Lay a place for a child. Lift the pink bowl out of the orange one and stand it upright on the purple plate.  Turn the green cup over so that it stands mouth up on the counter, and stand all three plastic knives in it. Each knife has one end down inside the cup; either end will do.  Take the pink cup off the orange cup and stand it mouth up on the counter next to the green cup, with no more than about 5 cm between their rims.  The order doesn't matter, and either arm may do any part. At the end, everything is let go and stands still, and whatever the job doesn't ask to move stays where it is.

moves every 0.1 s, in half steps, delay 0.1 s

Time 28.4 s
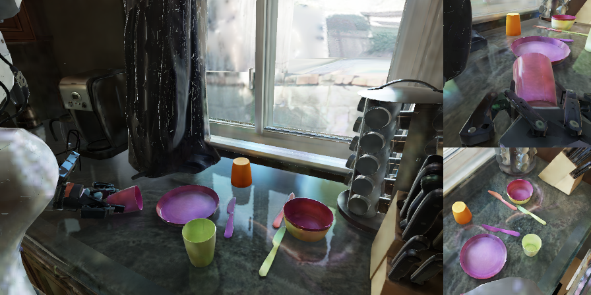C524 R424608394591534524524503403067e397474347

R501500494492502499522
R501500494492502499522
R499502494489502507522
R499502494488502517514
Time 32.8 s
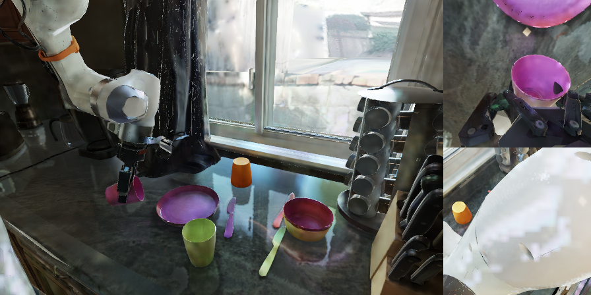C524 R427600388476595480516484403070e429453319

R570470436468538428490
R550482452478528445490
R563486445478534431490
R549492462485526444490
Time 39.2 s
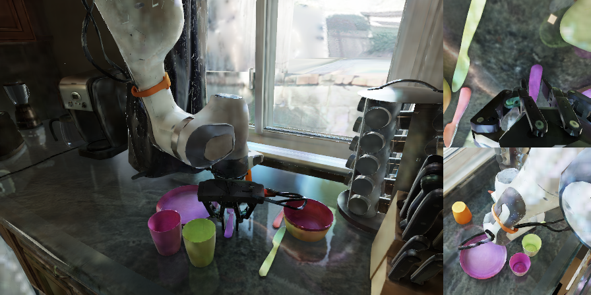C524 R500615371499600500400499510033e450459322

hold
hold
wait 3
R498500498500500500467
R498500498500500500467
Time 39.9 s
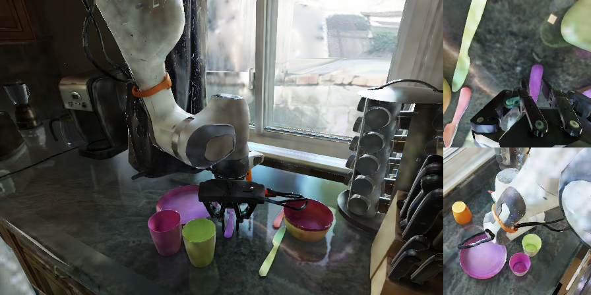C524 R500615371499600500400499510031e451459322

R498500498500500500471
R498500498500500500480
R498500498500500500480
R498500498500500500480
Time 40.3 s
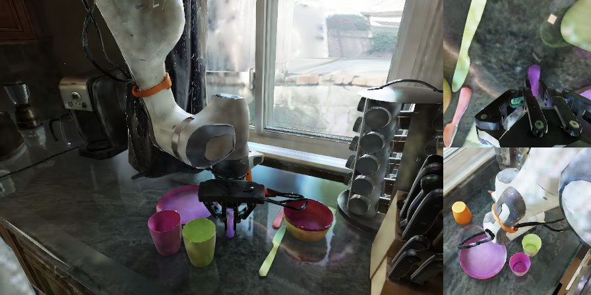C524 R500615371499600500400499510020e450459322

R495486495
R493472493
R489434489
R484398484
R466368462489508511490
R451350442480516520490
R430340415462532532490
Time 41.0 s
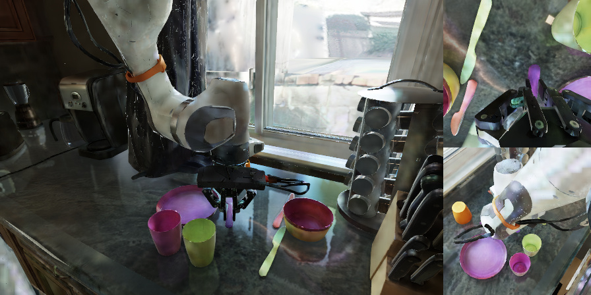C524 R499604370496600498401497510020e444455316

R420338398449544542490
R418334394432552546490
R424334394420556549490
R440342408406556545490
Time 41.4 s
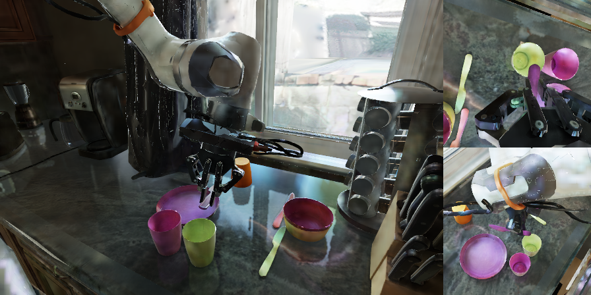C524 R485581357471593477408479532020e434450305

R455352420398554544490
R475378439393546540490
R489402454391538535490
R506450470406528527490
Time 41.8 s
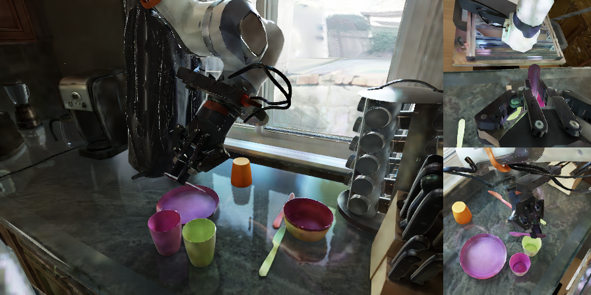C524 R474559345442566453425479563020e439452309

R515486480421518521490
R518528486444510511490
R520552488461504503490
R517566490472502499490
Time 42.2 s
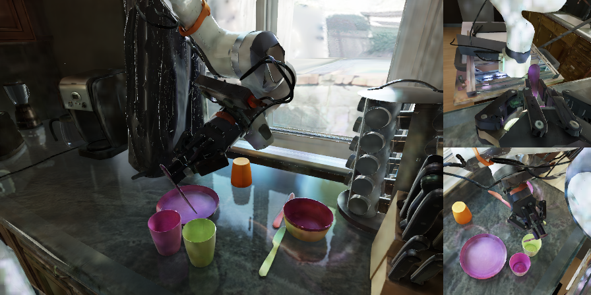C524 R473559343429540442434491574019e452460321

R517572492481500494490
R519578494485500492490
R519578494487500490490
R517562492487500490490
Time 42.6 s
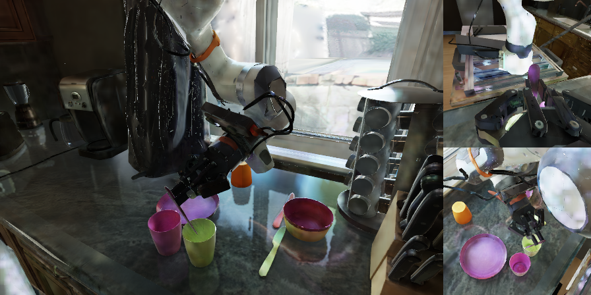C524 R473571342428536440434493575019e458465327

R515546492487500492490
R515522494487500492490
R517508494489500491490
R517498496489500491490
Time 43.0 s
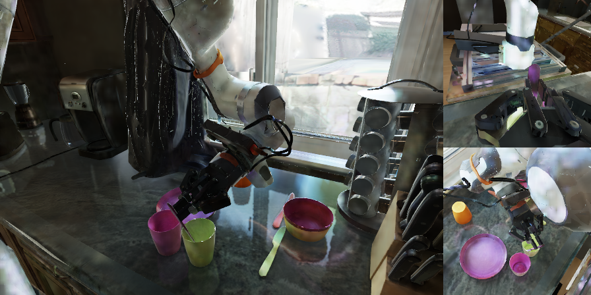C524 R473579342428535440434493575019e461469330

R517494494489500491490
R515494494489500491518
R513492493489500491518
R513494491491498493518
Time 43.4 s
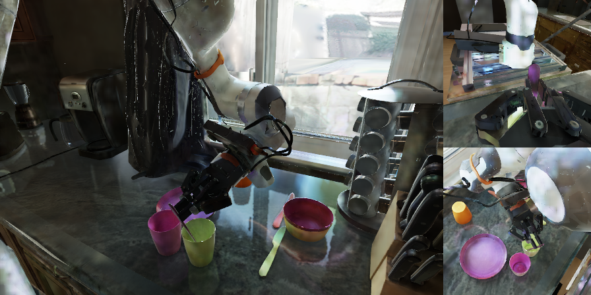C524 R474579342428536440435495575024e462469330

R509494493493498495509
R504494497
R500496498
R498496500
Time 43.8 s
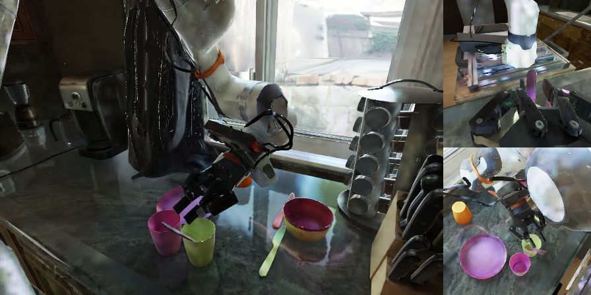C524 R475579342429536439434500576037e462469330

R496496500
hold
hold
hold
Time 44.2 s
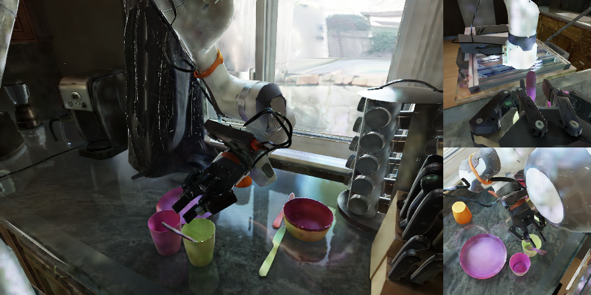C524 R475578342430535438434500575037e461469331

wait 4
R511486509
R522470519
R539464527508498497500
R555464531515498492500
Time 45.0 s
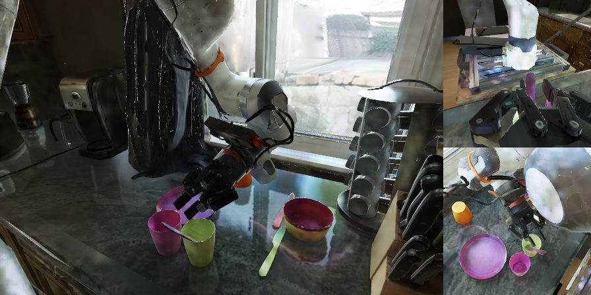C524 R476576343430535438434500575037e461469331

R570496520533494480500
R580524507550492470500
R597556495570486456500
R606574486583482445500
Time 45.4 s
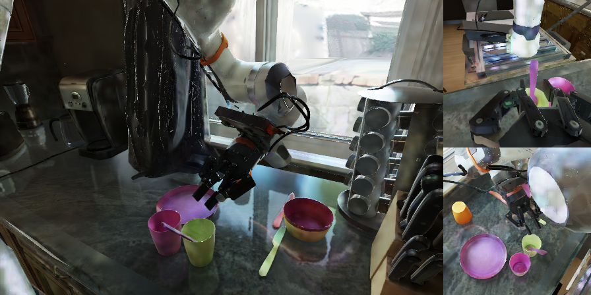C524 R488577347436551442432497573037e460467328

R607586479590476438500
R604590474590472434500
R594588473585468432494
R584588474579468431494
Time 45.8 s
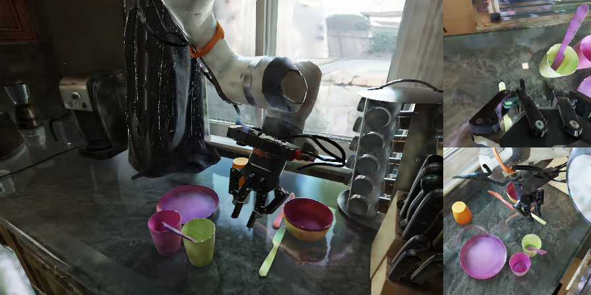C524 R509592348463587467423491563036e454460318

R561574477563472441500
R543560481550476452500
R522548488532484470500
R509544493520490480500
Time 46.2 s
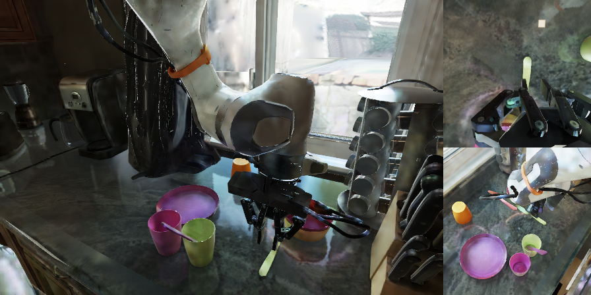C524 R521605345493599493413497550031e452456312

R502538496511494489500
R500534498509496493500
R500532500507498495500
R500530500507498495500
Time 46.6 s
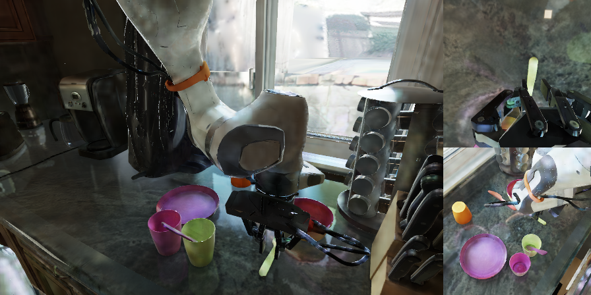C524 R521610345498600497412499548031e454458313

R498526498506498497500
R500520498504498497500
R500514496504498497500
R502510498504498497500
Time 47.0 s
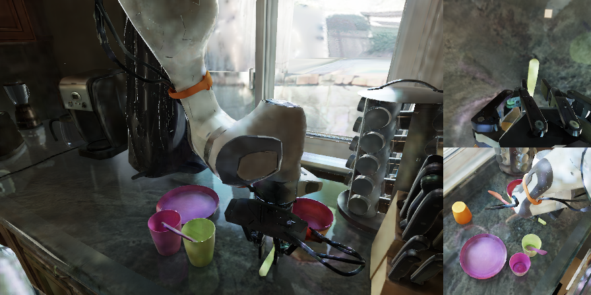C524 R521614345498600497412499548031e456459315

R504506498507498495500
R504504500507498495500
R504502500506498497500
R502500498504500497500
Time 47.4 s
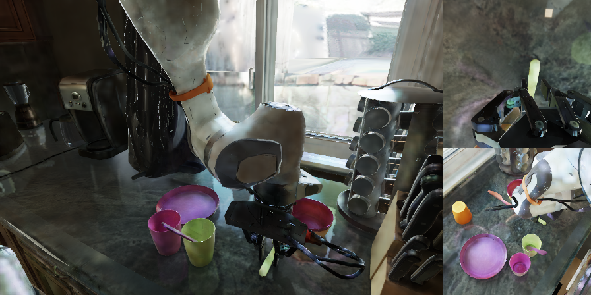C524 R521615345498600498412499547031e457460315

R502500498504500497500
R502500498504500497500
hold
R498500496
